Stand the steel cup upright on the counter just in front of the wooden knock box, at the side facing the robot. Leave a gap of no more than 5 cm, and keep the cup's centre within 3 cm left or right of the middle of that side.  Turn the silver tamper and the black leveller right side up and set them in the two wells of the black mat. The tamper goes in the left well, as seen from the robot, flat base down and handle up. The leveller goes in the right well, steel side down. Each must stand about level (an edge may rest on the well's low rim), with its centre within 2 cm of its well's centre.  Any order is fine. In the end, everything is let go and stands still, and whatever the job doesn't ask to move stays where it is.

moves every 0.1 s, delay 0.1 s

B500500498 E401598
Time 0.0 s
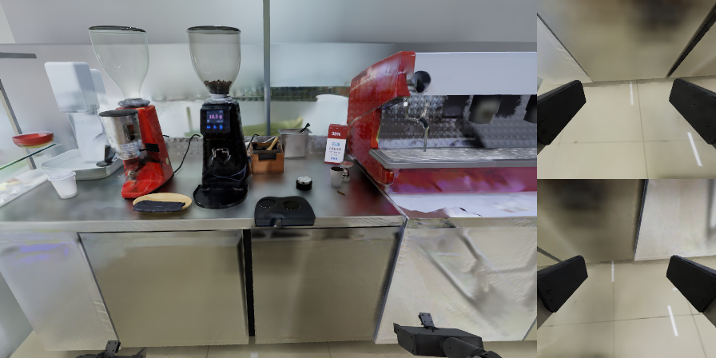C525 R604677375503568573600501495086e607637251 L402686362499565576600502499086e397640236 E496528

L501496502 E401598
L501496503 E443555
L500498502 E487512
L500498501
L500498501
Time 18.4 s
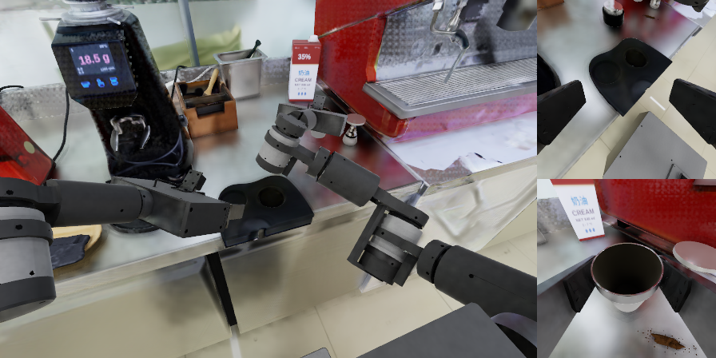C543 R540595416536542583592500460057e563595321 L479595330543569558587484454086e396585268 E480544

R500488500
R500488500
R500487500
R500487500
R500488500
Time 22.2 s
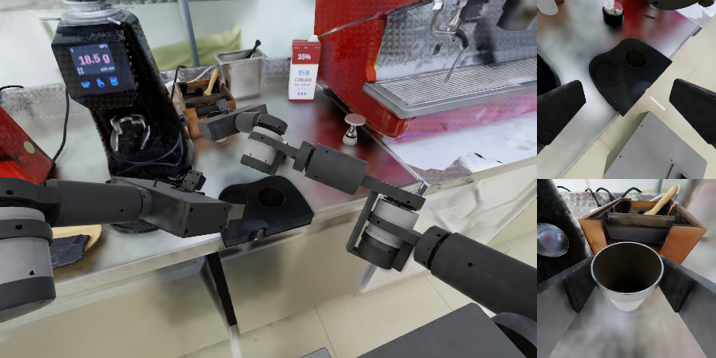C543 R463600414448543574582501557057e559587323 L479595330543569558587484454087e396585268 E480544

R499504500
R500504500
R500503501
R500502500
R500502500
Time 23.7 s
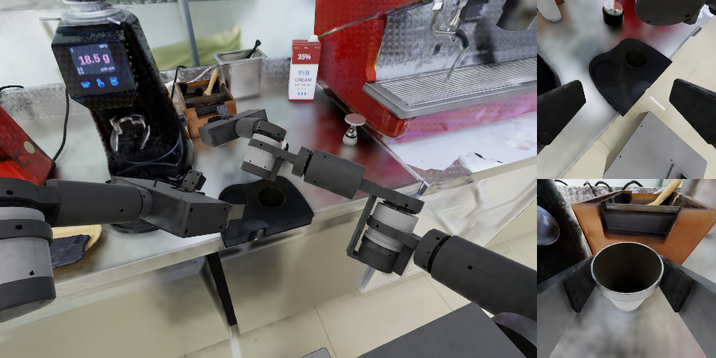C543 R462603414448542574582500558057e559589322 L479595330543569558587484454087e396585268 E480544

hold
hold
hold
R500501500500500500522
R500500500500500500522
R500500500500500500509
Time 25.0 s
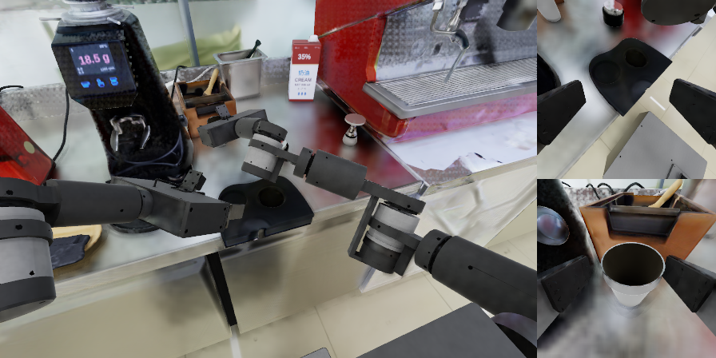C543 R463602411448542574582500558078e560590323 L479595330543569558587484454087e396585268 E480544

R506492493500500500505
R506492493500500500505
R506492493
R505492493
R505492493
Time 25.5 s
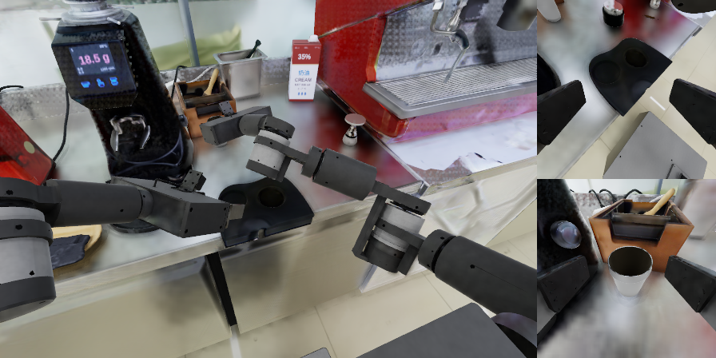C543 R466597407448542574582500558082e563591324 L479595330543569558587484454087e396585268 E480544

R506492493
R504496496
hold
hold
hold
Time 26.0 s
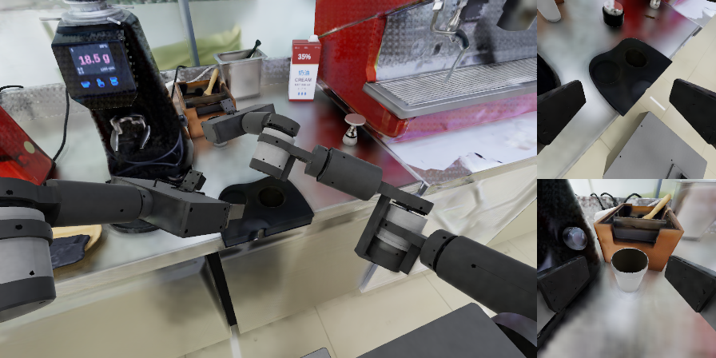C543 R468595406448542574582500557082e566592324 L479595330543569558587484454087e396585268 E480544

hold
R504500500499501499500e501500500
R516501500497502498500e504502501
R531502499494504497500e509505501
R545504498492506496500e512507501
R553505495491505495500e515509501
R557506491490505494500e516510500
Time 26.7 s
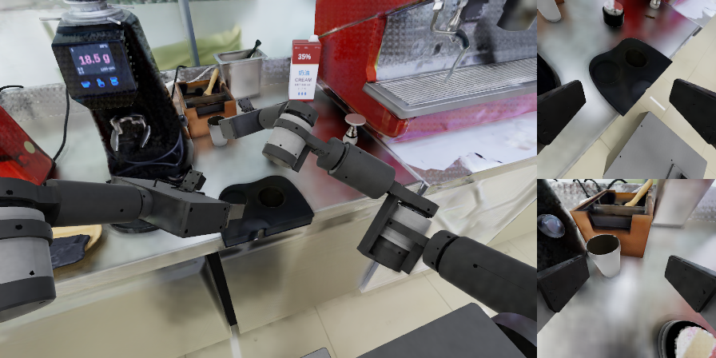C543 R485596405456553572586500552082e569594325 L479595330543569558587484454087e396585268 E480544

R557507488490504495500e515509500
R552506487491503495500e514509499
R541505488493502496500e510506500
R524503492496501498500e506504500
R510502497e502502500
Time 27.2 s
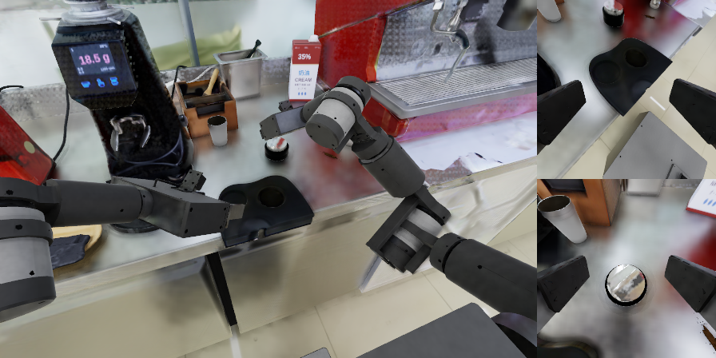C543 R509599399465566566588500547082e575598325 L479595330543569558587484454087e396585268 E480544

R502500500
hold
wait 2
R498504500
R496509500
R496512500
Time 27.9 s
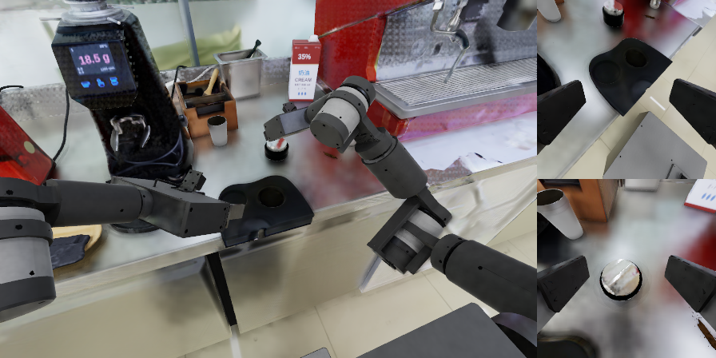C543 R509602400465567566588500547082e576599324 L479595330543569558587484454087e396585268 E480544

R497512500
R497511500
R497512501e506502500
R497512501e508502500
R499512501
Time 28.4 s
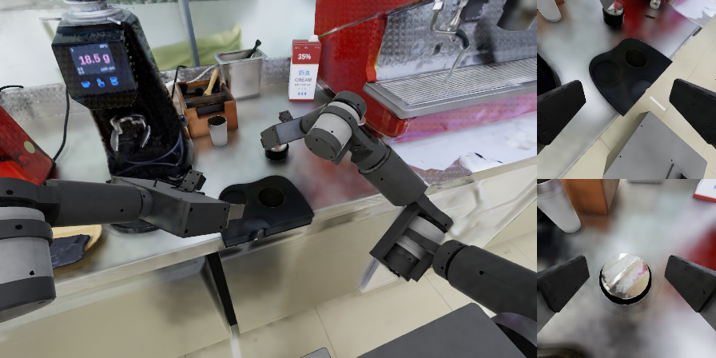C543 R507607400465566566588500547082e577601323 L479595330543569558587484454087e396585268 E480544

R498512501499499500500
R499512502
R499510502
R499510501
R499508501
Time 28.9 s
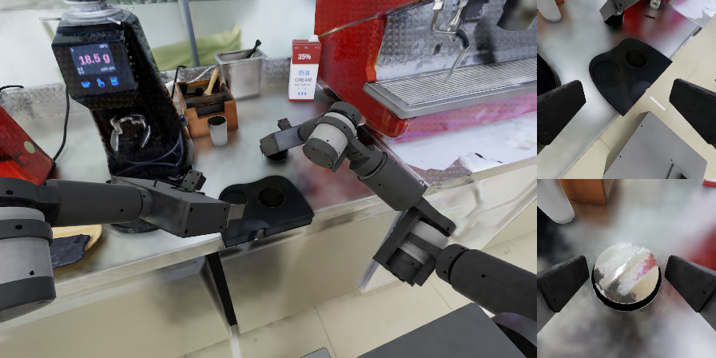C543 R506613400464567565588501548082e579603321 L479595330543569558587484454087e396585268 E480544

R499506501
R500503500500500500474
R500501500500500500474
R500500500500500500488
R500500500500500500488
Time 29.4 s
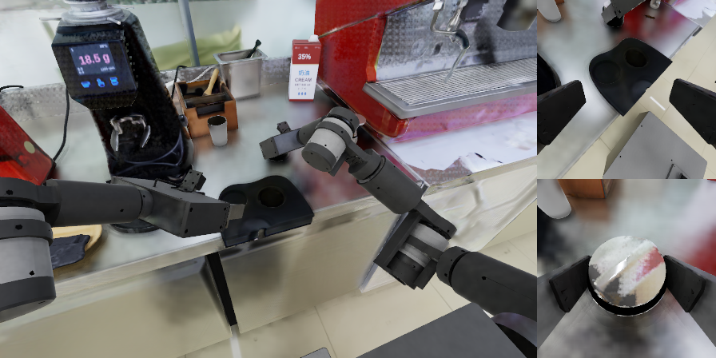C543 R506614401464567565588501548070e579604321 L479595330543569558587484454087e396585268 E480544

R500500500500500500488
R500494500
R500489500
R500487500
R500486500
R499485500
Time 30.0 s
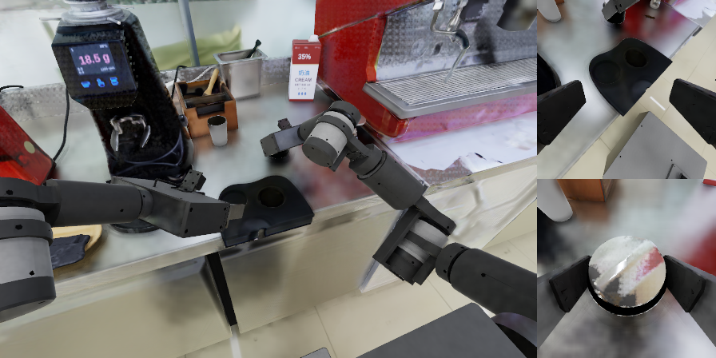C543 R507610400465568565588500548070e578601323 L479595330543569558587484454087e396585268 E480544

R499486501
R500486501e501490507
R501486500
R503488496
R504491492
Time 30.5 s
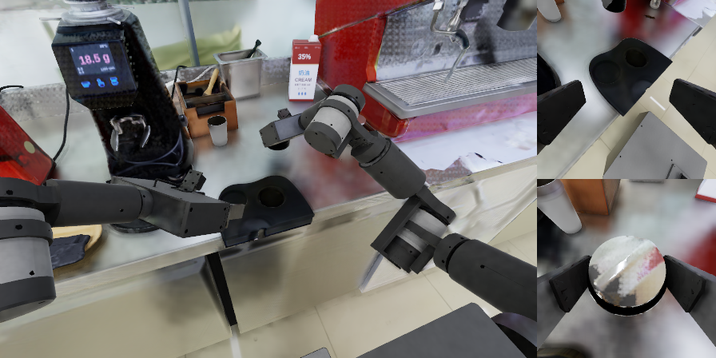C543 R507604399464568564587500548070e578598325 L479595330543569558587484454087e396585268 E480544

R503495493
R502498496
R502499497
R502499497
R502499497
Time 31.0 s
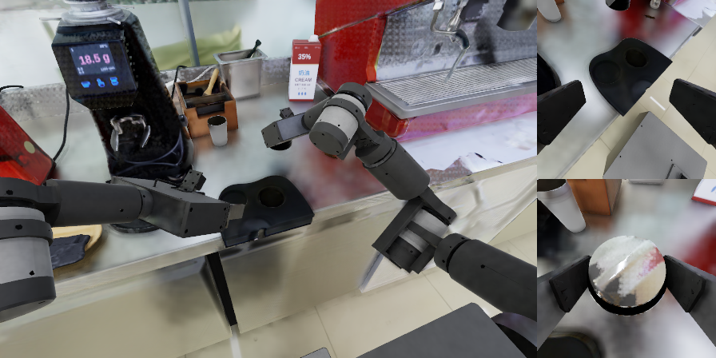C543 R508603397464568564587500549070e578598325 L479595330543569558587484454087e396585268 E480544

R502499497
R501499498
R502495497
R503491495
R502493497
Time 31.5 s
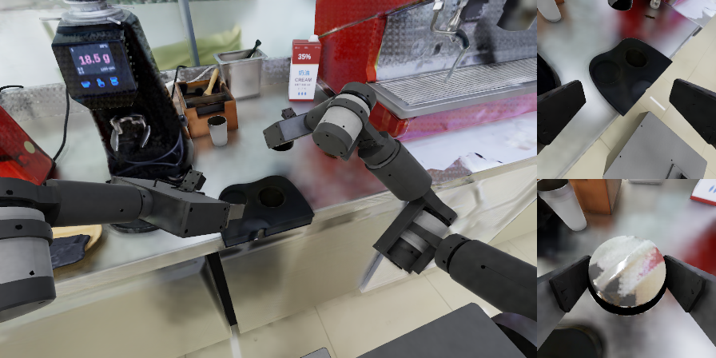C543 R509601395465568564587500549070e578598325 L479595330543569558587484454087e396585268 E480544

R500498500
hold
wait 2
L502501500498499498500e500501500
L508503499494498492500e501504499
L516505497489496485500e501509497
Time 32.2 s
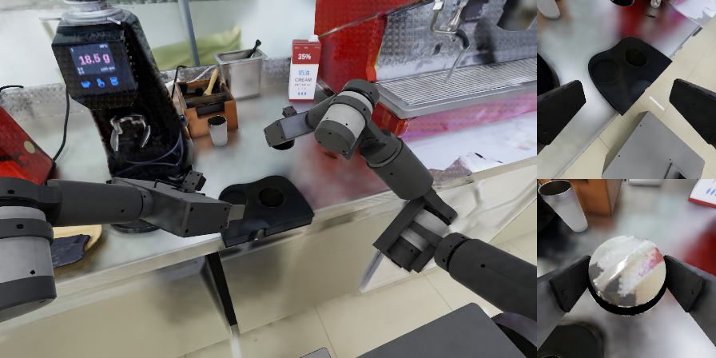C543 R509600395465568564587500548070e578598325 L481596329546569556587478456087e396586268 E480544

L524506496483494479500e502512496
L529505497478491473500e503515494
L531501498474489467500e502518492
L531496500469487464500e502520490
L527490505465486461500e504521490
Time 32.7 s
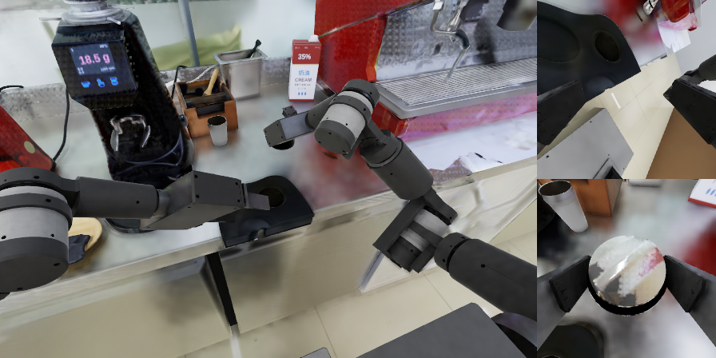C543 R509600395465568564587500548070e578598325 L495597328572557539564424493086e398594264 E480544

L522484511463485459500e505522488
L514481519461483458500e505522487
L505479526461483458500e505521487
L494481531461484459500e506520486
L485486535463485461500e506518486
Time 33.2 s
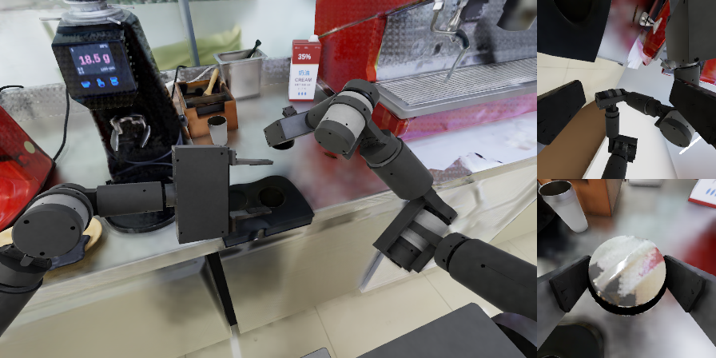C543 R509600395465568565587500548070e578598325 L501587339591517539487424563086e400604258 E480544

L479491537467486464500e505516487
L475497535471488468500e505514489
L475501530476490474500e504511490
L480503522482492481500e503508493
L488503513490495489500e502505495
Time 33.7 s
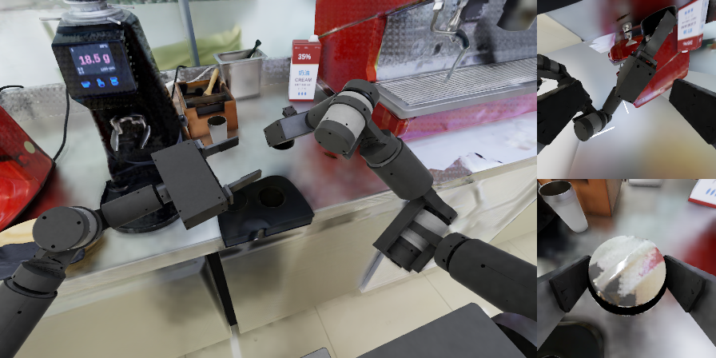C543 R509600395465568565587500548070e578598325 L490585356583492556444481580086e402611253 E480544

L495502505497498496500e501502498
hold
hold
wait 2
R492491490499500504490e493501498
R475469466497501514490e475503492
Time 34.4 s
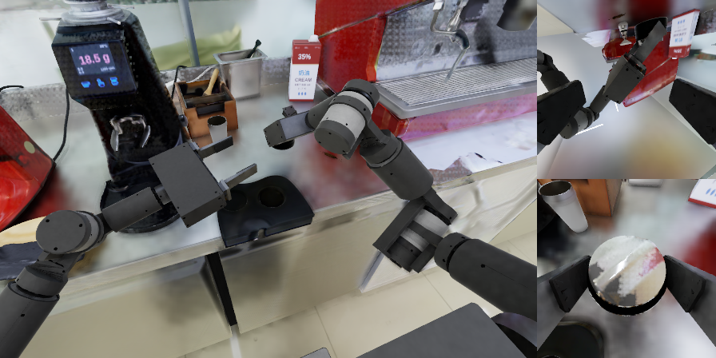C543 R508599393463567564588502548070e574598323 L488586357581491557442485580086e403612252 E480544

R463449441493501525490e456504484
R467444430489501530490e448504477
R479454437488501528490e452502475
R490473458491501518490e469501481
R497491483496500507490e487500492
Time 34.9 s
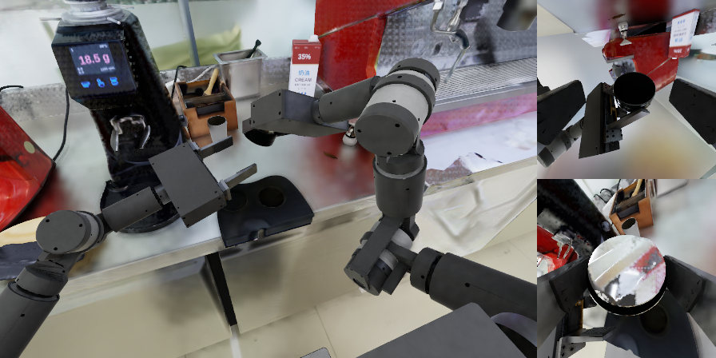C543 R496575364437555555578548541070e557599316 L488586357581491557442485580086e403612252 E480544

R499499497
hold
hold
hold
L504496502
L508493505
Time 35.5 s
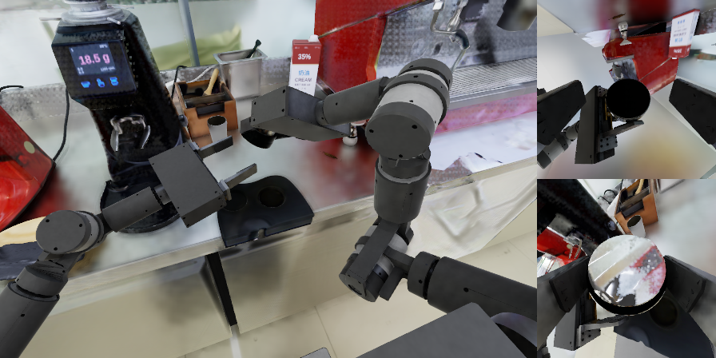C543 R496576364437555555578549540070e556599315 L489585357581491558442485580086e402611253 E480544

Re513498510 L509491506
Re518497513 L509491505500501500500e492485512
L510491505e490483513
L509491506
Re516496511 L510492505
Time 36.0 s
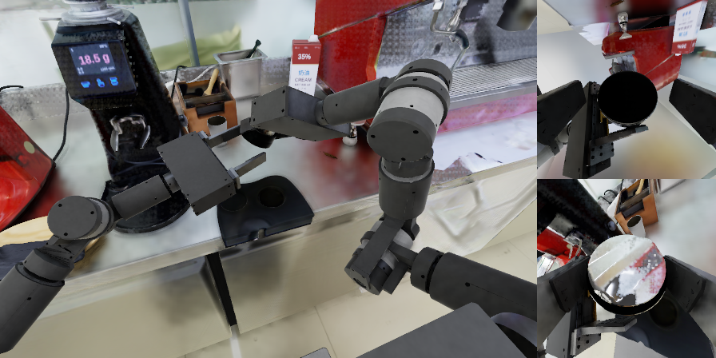C543 R496575364437555555578549540070e559599317 L493581361582491557442485580086e402605257 E480544

Re520495514 L509492505
L506495503e494488508
L505496502e492488508
L505495503
Re513495509 L505495503
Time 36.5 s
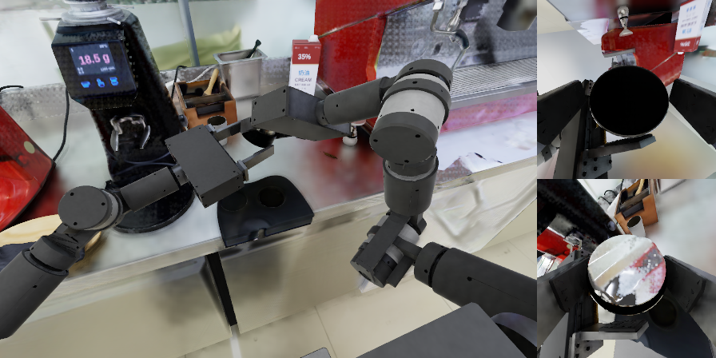C543 R495576363437555555577549541070e563598320 L497578363582491557442486580086e402601261 E480544

Re513495509 L504497503
L503498501500500499471
L501500500500500499471e495495503
L501500499500501500488e494494503
L500499500500501500488
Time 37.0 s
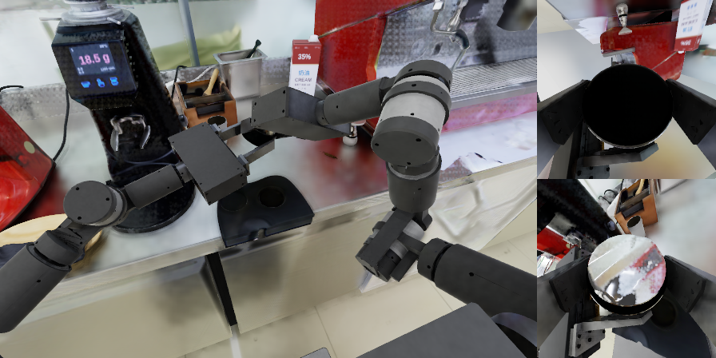C543 R496576364437555555578548540070e565597321 L498577363582490557442486580070e402599262 E480544

L500500500500500500488
R500500500500500500517
R501500500500500500517
R501500500500500500507
hold
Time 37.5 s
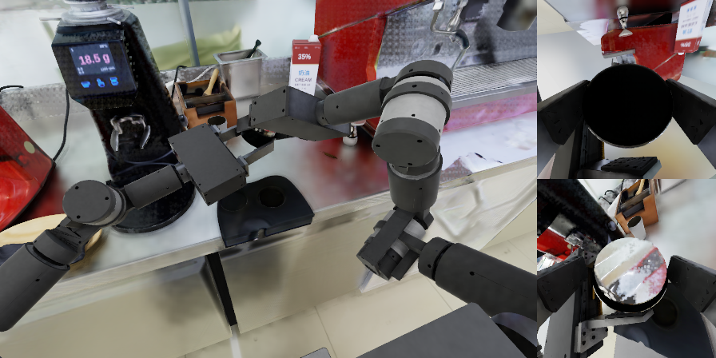C543 R496575364437555555577549541086e566597322 L498578363582491557443486581070e401599262 E480544

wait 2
R502497499 L497502499
R504495498 L495504497
R504494498 L495504497
R504495499 L496503498
R503496499 L496503498e491498500
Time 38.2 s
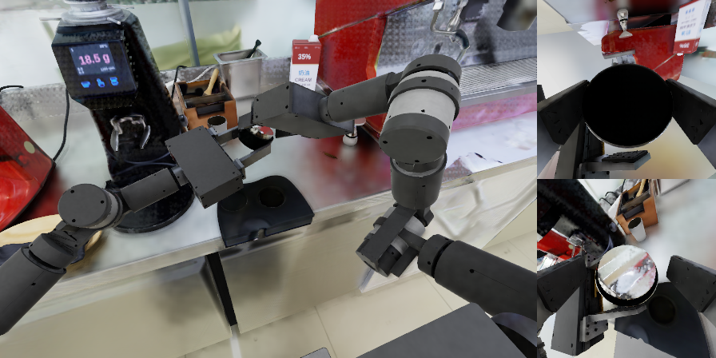C543 R497573363437554555577549541086e566596323 L496579362582490557443486581070e399600261 E480544

R503496499e505494505 L496504498e490498500
R503496499e505494506 L496503498
R504496500 L496502498
R502497500 L497502498
R502497499 L498502498
